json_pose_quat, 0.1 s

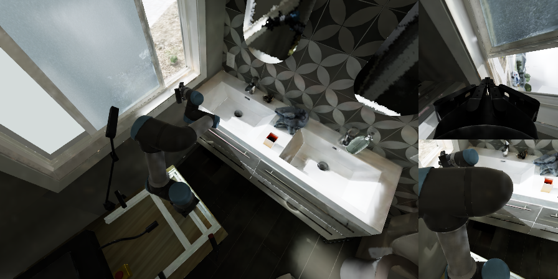R 492 485 202, 24 86 -45, 30 38 88, 1. Camera -106 -306 1109, 40 35 -85, 65 -76 -1
{"arm": {"position": [0.492, 0.485, 0.202], "rotation": [0.024, 0.195, 0.830, 0.522], "gripper": 0.001}}

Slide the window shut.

{"arm": {"position": [0.435, 0.561, 0.222], "rotation": [0.024, 0.068, 0.843, 0.533], "gripper": 0.000}}
